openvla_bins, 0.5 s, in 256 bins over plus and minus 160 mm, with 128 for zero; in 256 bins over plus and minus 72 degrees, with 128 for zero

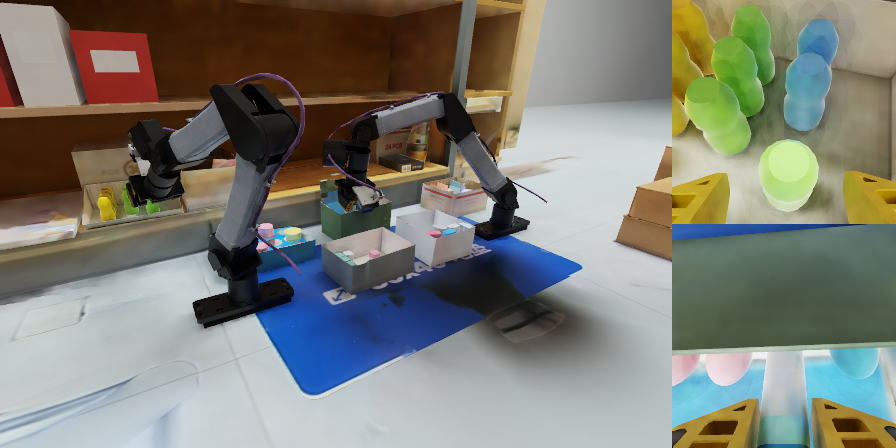R 47 -49 1042, -9 80 59, -88 21 -43, 21. L -458 -66 861, -58 28 77, 72 -28 64, 51. Camera 449, 0 -92 -39

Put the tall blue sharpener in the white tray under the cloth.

131 106 120 128 128 128 51 136 114 94 134 118 131 141
